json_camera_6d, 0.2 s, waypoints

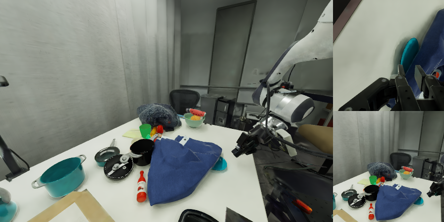R 324 196 496, -76 64 7, -62 -69 -38, 21. Camera 410, -1 -94 -33
{"arm": {"position": [0.324, 0.196, 0.496], "rotation": [0.196, 0.337, -0.921, -0.618, -0.687, -0.383], "gripper": 0.021}}

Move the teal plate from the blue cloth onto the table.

{"arm": {"position": [0.313, 0.204, 0.506], "rotation": [0.167, 0.332, -0.928, -0.587, -0.723, -0.365], "gripper": 0.022}}
